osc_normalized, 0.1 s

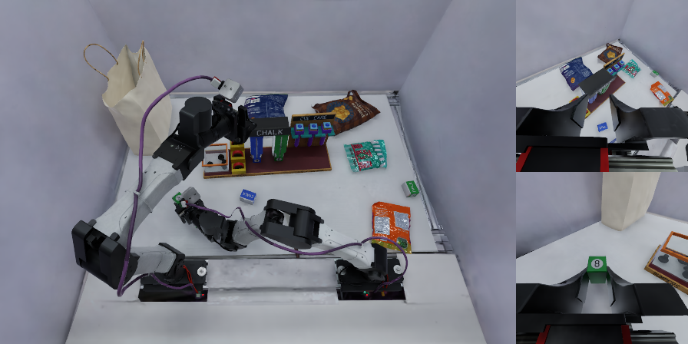R 227 305 59, 69 72 0, 72 -69 -1, 32. L 347 70 332, 73 -64 -26, -62 -77 15, 42. Camera -171 40 954, 49 0 -87, -1 -100 0

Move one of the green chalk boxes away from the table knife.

[-0.001, -0.015, -0.050, -0.030, 0.010, -0.001, 0.55, 0.000, 0.000, 0.000, 0.000, 0.000, 0.000, -0.06]
